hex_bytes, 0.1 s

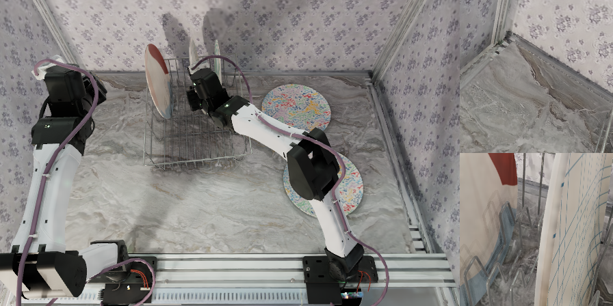R -100 731 663, -38 47 80, 91 4 41, 3. L -365 586 533, -34 43 84, 83 -28 48, 52. Camera 931, 0 86 51, 100 0 0

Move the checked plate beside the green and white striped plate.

7A880B8277F97F17FDFFF8008008008008008006FF
